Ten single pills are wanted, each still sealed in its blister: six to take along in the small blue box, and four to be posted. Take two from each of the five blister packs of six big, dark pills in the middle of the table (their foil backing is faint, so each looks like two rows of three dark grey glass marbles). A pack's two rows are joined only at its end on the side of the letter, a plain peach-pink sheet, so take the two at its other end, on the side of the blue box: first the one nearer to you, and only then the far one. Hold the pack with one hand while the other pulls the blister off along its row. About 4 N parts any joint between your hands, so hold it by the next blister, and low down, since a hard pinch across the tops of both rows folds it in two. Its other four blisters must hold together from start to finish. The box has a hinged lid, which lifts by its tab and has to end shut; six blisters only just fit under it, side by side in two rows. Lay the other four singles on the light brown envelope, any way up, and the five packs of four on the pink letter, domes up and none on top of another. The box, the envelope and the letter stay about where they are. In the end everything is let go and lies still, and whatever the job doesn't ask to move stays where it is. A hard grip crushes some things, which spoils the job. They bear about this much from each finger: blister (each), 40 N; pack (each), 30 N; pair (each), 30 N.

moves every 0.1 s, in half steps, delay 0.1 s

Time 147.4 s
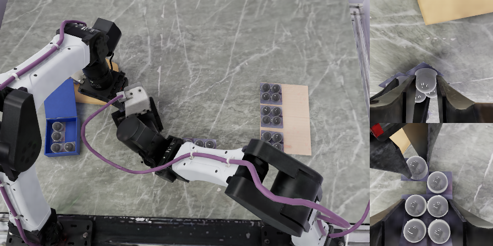C570 R468697327461548579589500545050 L461693336498600498538502592023

R511524491498498494500 L441468573503560510500
R506516498 L428494560497562515500
R501506502 L425520544497560515500
R498500504 L430530535499554514500
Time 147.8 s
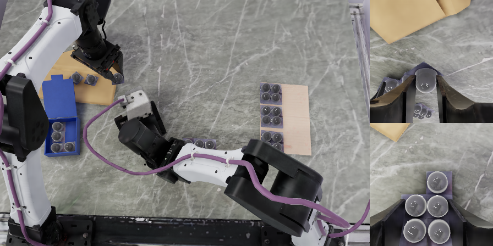C570 R470701324461552576589499546050 L456688350499600505559497581023

R497500503 L441530523501546510500
R497500503 L455530522504534507500
R497498505 L468526524507522505500
R498496504 L474524525509514505500
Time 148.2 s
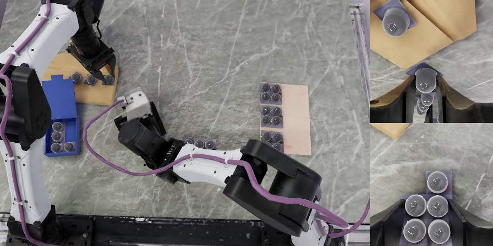C570 R470702324461552576588498547050 L450693352497600503574500568023

R499494506 L477526519507508505500
R501494504 L476532512505506506500
R501496504 L475534508502504506500
R503498503 L475534505501502507500
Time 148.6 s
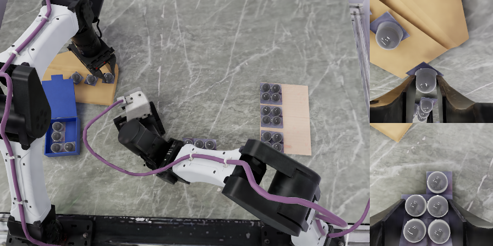C570 R469701324460551576588499547050 L450695354498600505575498566023

R503498503 L477530506502502506500
L477528506502502506500
L478522505501502504500
L478516508502502506500
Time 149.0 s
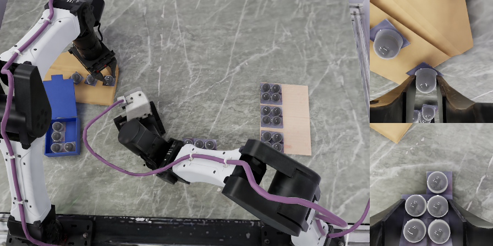C570 R469701325461551577589498546050 L449698353497600505576499566023

L478514508502502506500
L478512505501502504500
L478512505499502506500
L478512502499502506500
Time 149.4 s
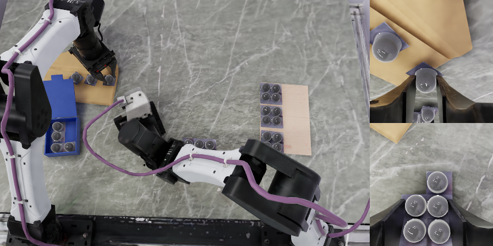C570 R469701325461551577589498546050 L449699354497600506576498566023

L481510503
L487504503
L494500502
hold
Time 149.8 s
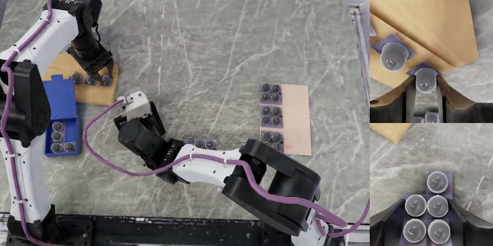C570 R469701325461551577589498546050 L447700354495600506576500565023

hold
hold
hold
L502500499500500500514
L502500499500500500510
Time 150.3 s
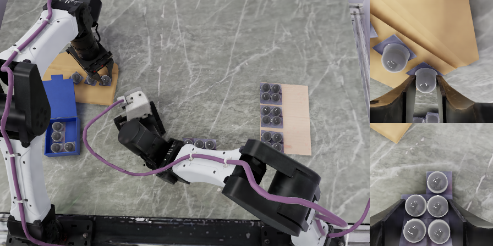C570 R469701325461551577589498546050 L446700354495600506576500565024

L502500499500500500508
hold
hold
hold
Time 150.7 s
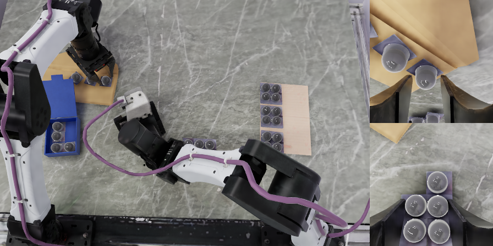C570 R469701325461551577589498546050 L446700354495600506576500565034

L500486500
L500474500
L500452500
L500430500
L526406491502506499500
L552392475502514496500
L568406451499520496500
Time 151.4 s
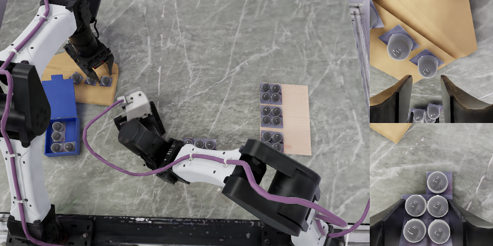C570 R469701325461551577589498546050 L447695354494600504577502564034

L583418434498522494500
L583424428501522492500
L561438441501516492500
L555454435498514491500
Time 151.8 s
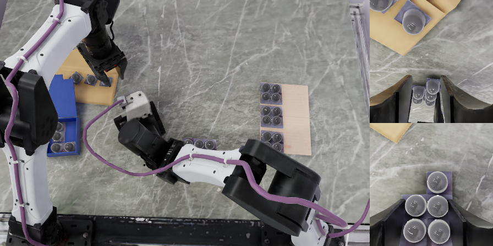C570 R469701325461551577589498546050 L457689346495600503583503555034

L558464433498514491500
L565470422497516490500
L562466440501514489500
L556476458505508488500
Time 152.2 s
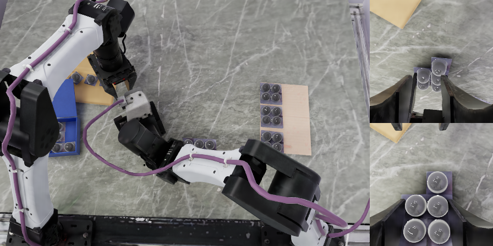C570 R470701325461551577589498546050 L463688336494600498588506547034

L544490471507502489500
L535502473507498489500
L535500479507498489500
L532494491509496489500
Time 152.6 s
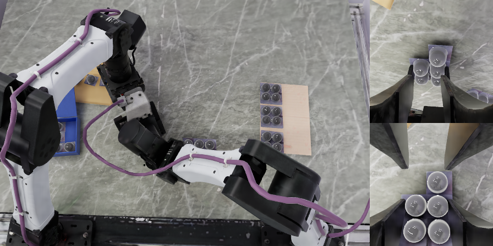C570 R470701325461551577589498546050 L467691330494600497590507544034

L528488503511496488500
L525486505509496489500
L521484503509496489500
L521484503508496491500
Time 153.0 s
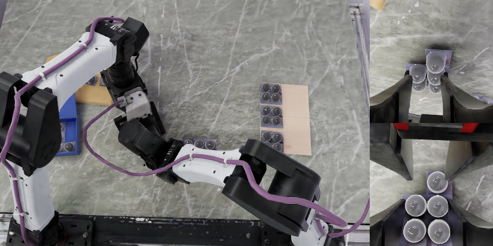C570 R470701325461551577589498546050 L468695329495600498590505544034

L521488500505498491500
L521488500505498491500
L520488499505498491500
L517486496504498492500
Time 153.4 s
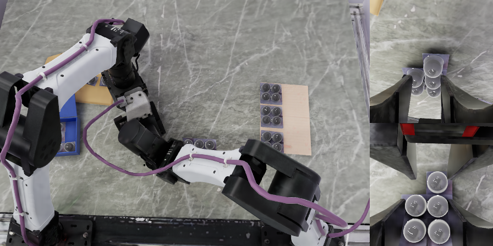C570 R470701325461551577589498546050 L469696330496600499590504544034

L517482496504498492500
L519478497504498492500
L519478497504498492500
L519478497504498492500
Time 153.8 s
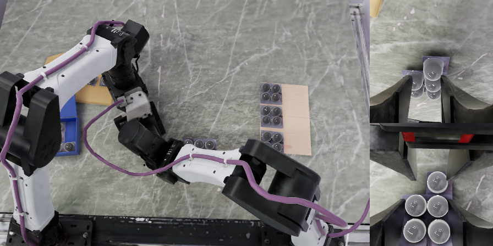C570 R470701325461551577589498546050 L469697330496600499590504544034

L516478497504498492500
L513480500503498495500
L507486499
L503494500
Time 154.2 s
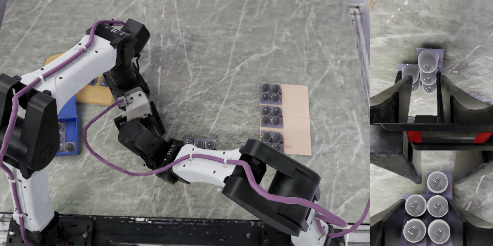C570 R470701325461551577589498546050 L471695329499600501589501545034

hold
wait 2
L499512498
L499522498
L499528498
